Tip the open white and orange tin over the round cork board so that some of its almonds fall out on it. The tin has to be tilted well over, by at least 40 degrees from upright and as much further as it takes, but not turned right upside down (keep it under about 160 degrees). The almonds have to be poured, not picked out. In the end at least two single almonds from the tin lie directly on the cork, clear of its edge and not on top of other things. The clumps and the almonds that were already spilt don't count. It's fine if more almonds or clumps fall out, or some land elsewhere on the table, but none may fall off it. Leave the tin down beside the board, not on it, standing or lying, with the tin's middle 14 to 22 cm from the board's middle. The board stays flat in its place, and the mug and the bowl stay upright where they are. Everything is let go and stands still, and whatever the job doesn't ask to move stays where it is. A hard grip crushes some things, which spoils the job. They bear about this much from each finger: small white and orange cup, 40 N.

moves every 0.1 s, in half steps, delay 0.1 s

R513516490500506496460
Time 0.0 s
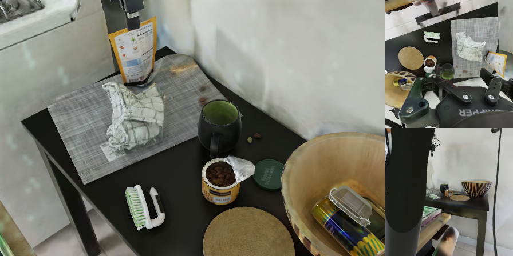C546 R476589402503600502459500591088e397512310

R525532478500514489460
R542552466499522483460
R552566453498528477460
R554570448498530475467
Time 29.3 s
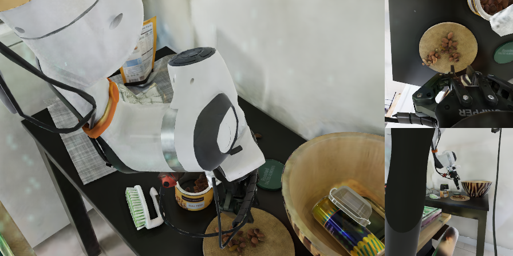C546 R533663353532594487539500592034e447519322

hold
hold
hold
hold
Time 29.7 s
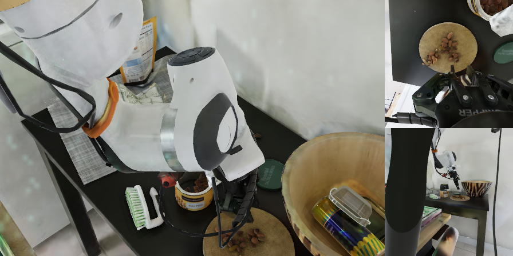C546 R533663353532594487539500592034e447519322

hold
hold
hold
hold
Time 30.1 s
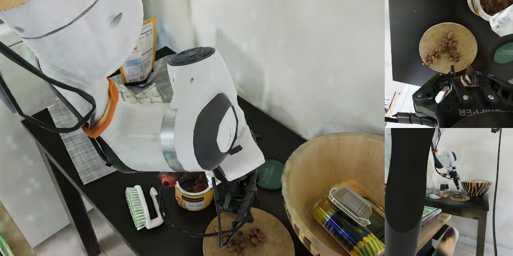C546 R533663353532594487539500592034e447519322

hold
hold
hold
hold
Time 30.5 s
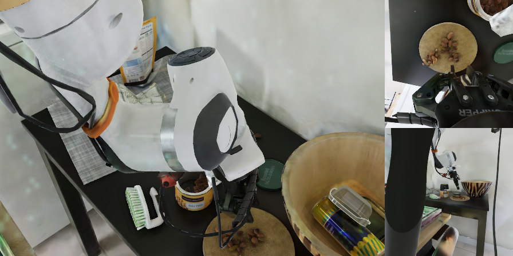C546 R533663353532594487539500592034e447519322

done
